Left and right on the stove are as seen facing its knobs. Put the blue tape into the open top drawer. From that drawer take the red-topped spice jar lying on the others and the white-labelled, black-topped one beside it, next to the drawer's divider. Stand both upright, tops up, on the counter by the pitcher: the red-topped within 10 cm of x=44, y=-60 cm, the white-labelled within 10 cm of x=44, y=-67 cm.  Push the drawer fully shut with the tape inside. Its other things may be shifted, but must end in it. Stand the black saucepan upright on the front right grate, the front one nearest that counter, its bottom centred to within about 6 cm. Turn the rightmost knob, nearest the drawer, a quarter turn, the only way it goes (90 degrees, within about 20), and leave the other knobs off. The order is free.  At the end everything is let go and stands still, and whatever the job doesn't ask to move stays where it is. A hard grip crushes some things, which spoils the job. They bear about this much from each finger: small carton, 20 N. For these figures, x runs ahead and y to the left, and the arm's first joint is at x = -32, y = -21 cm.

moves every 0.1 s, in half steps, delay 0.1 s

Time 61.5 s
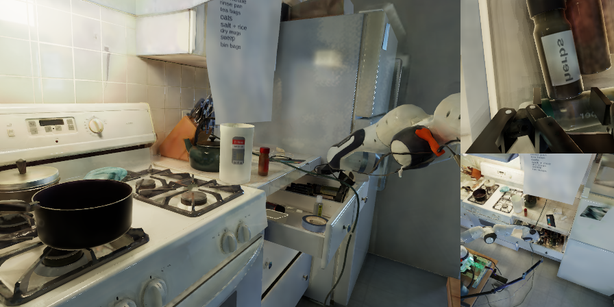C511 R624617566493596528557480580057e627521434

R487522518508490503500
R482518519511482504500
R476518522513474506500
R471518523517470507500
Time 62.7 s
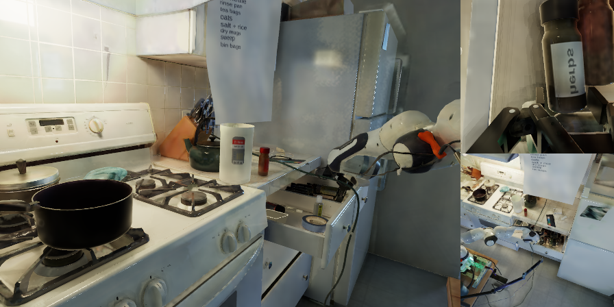C511 R621620569486593533543476587052e630525434

R483514513507494505500
R486512510506496503500
R484510507
R485506505
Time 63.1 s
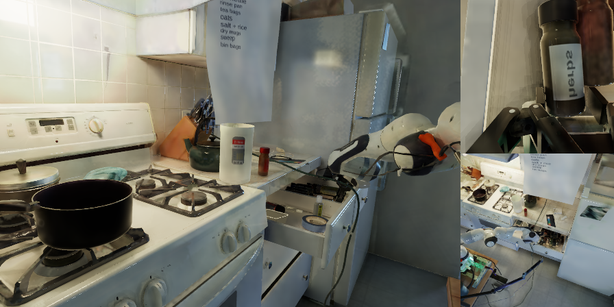C511 R621621570484592535542474587052e630527434

R485506503
R487506502
R487506502
R488506500
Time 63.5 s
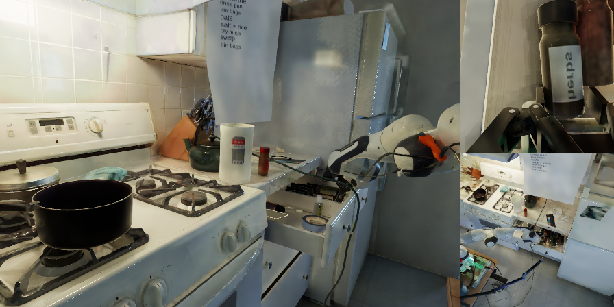C511 R620621571484592535541474587052e631528434

R488510500
R488514500
R488514500
R488514500
R486514497500498502460
R486512497499498504460
R486510497500500502460
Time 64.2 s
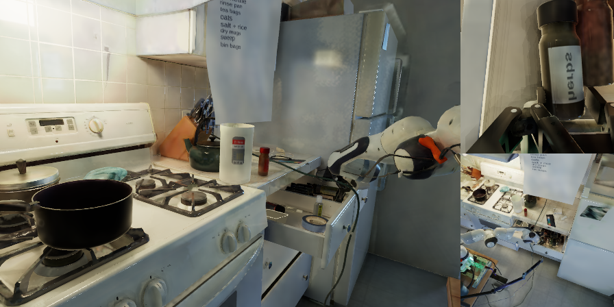C511 R620621571484592536541473587046e631529434

R488510498500500502460
R491510496498500502460
R491510496498500502460
R491510494
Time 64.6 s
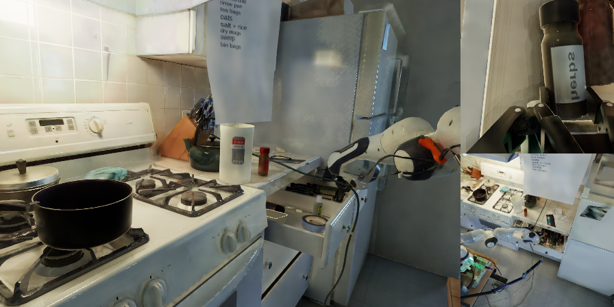C511 R620622571484592536541473587043e631530433

R493510495
R493510493
R493510493
R493510493
R493510493
R496490489
R500470488
R503436482
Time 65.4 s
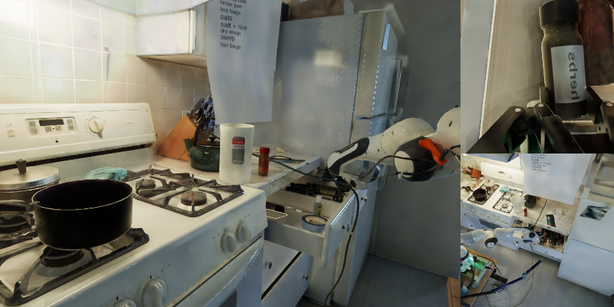C511 R620622571484592537541473587043e631529433

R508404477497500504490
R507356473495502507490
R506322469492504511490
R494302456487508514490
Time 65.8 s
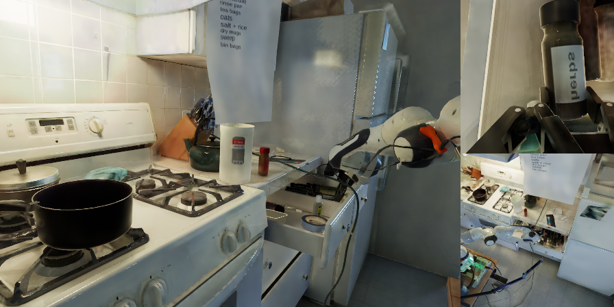C511 R621613572483591537541473587043e630519434

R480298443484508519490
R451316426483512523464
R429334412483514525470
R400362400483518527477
